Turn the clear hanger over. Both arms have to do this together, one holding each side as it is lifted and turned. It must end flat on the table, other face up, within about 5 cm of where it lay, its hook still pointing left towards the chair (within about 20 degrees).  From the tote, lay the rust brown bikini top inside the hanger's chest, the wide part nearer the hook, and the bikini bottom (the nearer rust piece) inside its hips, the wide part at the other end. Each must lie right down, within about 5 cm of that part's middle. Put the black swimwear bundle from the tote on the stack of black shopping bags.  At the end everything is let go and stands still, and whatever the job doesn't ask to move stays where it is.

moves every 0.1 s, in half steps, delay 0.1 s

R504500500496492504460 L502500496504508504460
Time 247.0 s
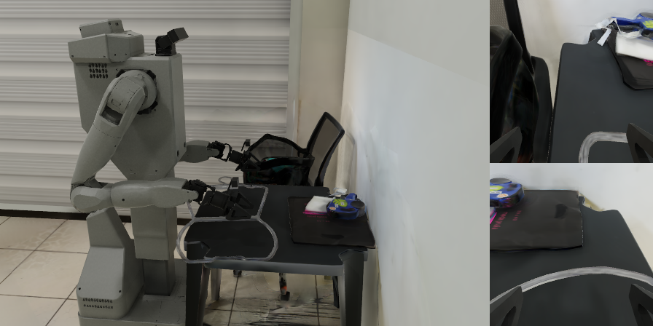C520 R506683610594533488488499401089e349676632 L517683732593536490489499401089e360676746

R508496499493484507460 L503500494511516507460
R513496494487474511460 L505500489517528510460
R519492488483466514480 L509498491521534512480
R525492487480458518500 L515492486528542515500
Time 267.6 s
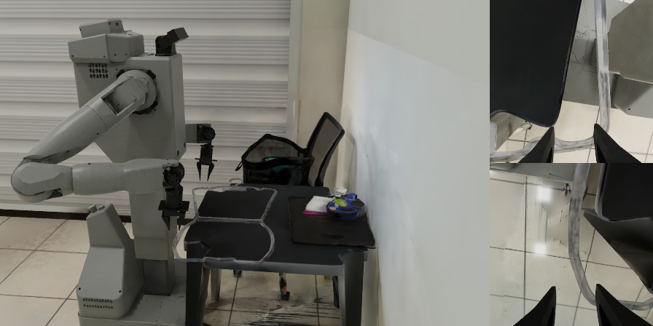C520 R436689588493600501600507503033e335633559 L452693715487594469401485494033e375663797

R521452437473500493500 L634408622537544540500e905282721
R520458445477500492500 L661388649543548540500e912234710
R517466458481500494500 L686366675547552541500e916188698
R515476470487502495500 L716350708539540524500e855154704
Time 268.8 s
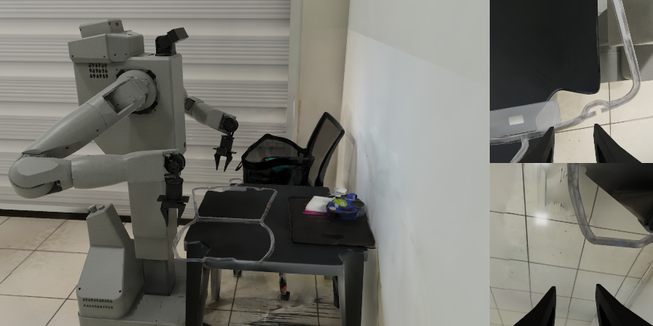C520 R438680576495598482600506503033e337628554 L472683722478595476403482518033e426633828

R506498497 L747384807496400478500e473128624
L757392820489378473500e450126608
L761400825482358468500e429134590
L766408831476340462500e418156575
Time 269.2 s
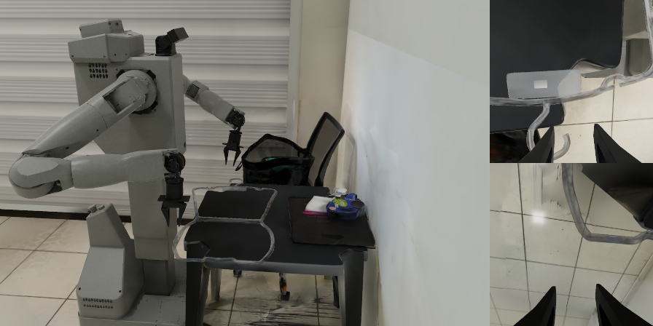C520 R438679576496598482600505503033e337628554 L485679734484595472401485506033e429613836

L759426838472326461500e414180560
L735462824475318471500e430236544
L731484808479308476500e449294530
L714520780495306490500e472380517
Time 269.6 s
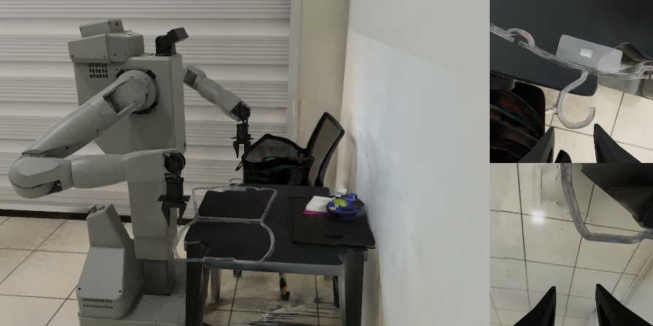C520 R439679575496598482600505503033e338629554 L498678751499592461405487472033e424596842

Re499508506 L684556749507312507500e490464505
Re499508506 L638594708515328529500e507544493
L588628663519346548500
L545654620519366564500e539640468
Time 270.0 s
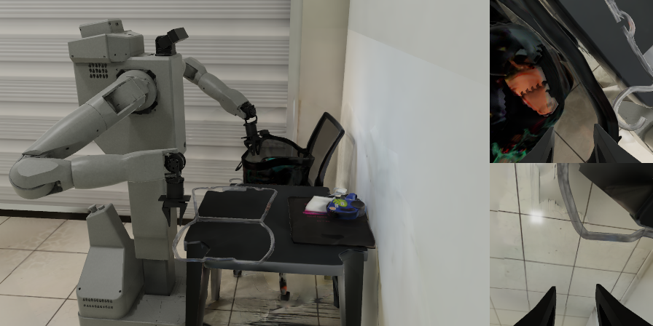C520 R439679575497598481600504502033e338629555 L518683772520593469437488423033e423591843

L504674576516386575500e564634459
L486680540510406569500e567628454
L490676521507418562500e571624450
L492658505503434548500e563608453
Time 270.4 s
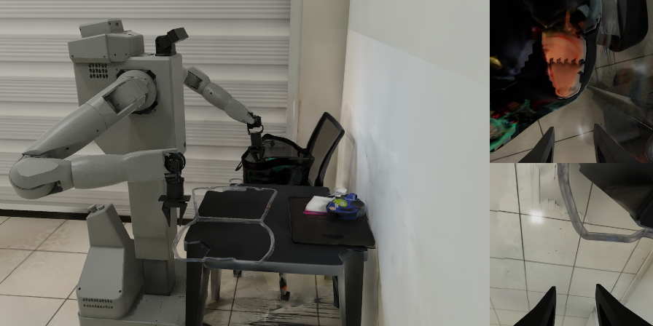C520 R439679575497598482600504503033e337629555 L520701781509598480478482404033e428605839

L493640493502452534500e552590458
L496594484500472518500e535556470
L506540485498488502500
L509504491496496496500
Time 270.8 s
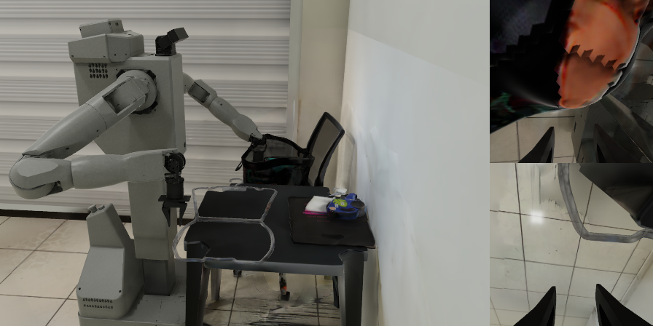C520 R439679575497598482600504503033e337629555 L516722778494598482502482402033e434616834

L515494508499496494500
L505502510
L499506508
L497506506
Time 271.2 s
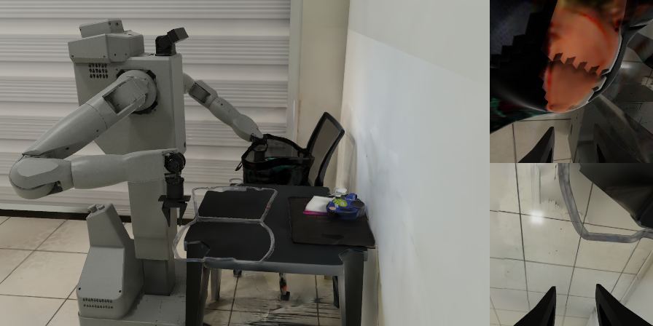C520 R439679575497598482600504503033e337629555 L519720778496598481502481402033e435617833

L499504508
L497504508
L496504504
L498502502
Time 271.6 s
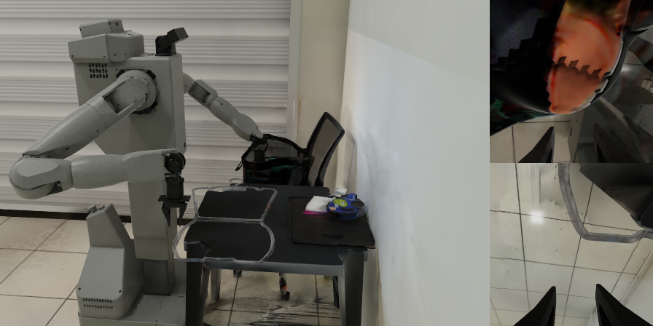C520 R439679575497598482600504503033e337629555 L519720779498598481503481402033e435616834

hold
hold
hold
L500508500500502500540
L502512500500504500540
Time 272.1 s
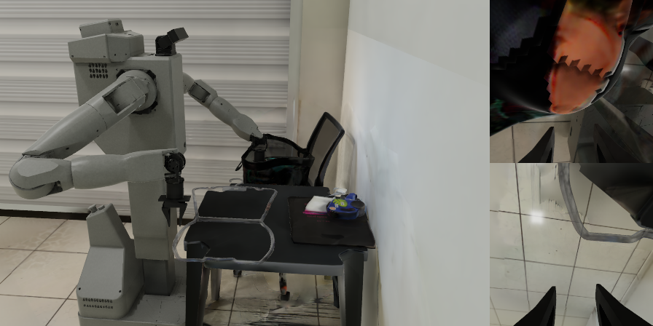C520 R439679575497598482600504503033e337629555 L519720779498598481502481402046e435616834

L502512500500504500535
L500512498500502500516
L499514494498504502507
L499514492e516498496
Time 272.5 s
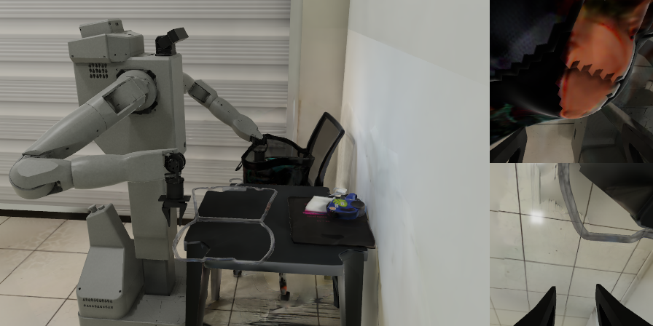C520 R439679575497598482600504503033e337629555 L520722781499598482501482402081e435617833

L501514494500504502500e518496496
L509508493500504498500
L527494493497502494500
L520500496500502496500
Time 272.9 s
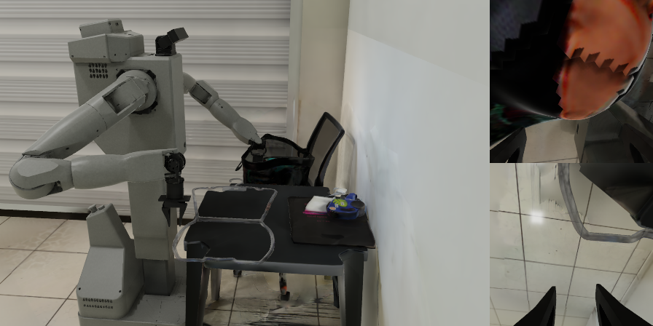C520 R439679575497598482600504503033e337629555 L518726781496598482499482402081e437617833

L507510493500504500500
L505510491
L503512490e515498494
L503514492e518494496
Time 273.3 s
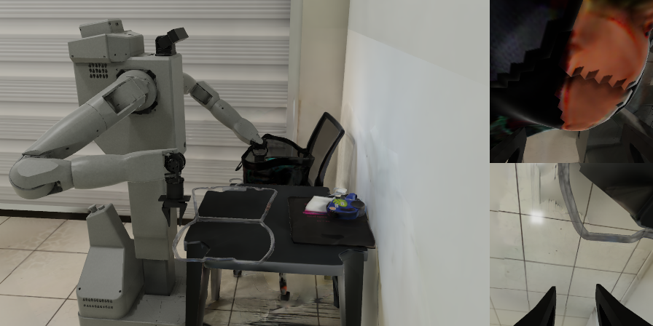C520 R439679575497598482600504503033e337629555 L518729781496598482497482402081e438618832

L511506495
L523498493
L517502492
L507508493
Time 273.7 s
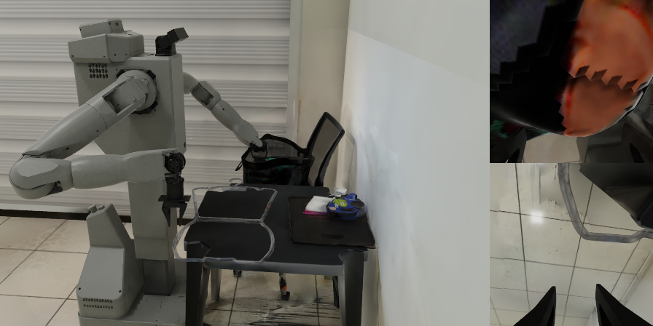C520 R439679575497598482600504503033e337629555 L519731781496598483497483402081e439617831

L505510489
L505512491e515498494
L503510492e516494496
L509502493
